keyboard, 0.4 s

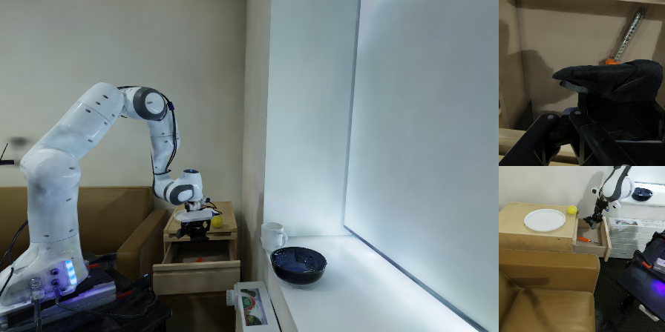R -248 501 1141, 3 98 19, -98 6 -20, 56. Camera 709, 0 13 99, 100 -1 0

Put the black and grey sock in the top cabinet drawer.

> d28 f40 w1 x39
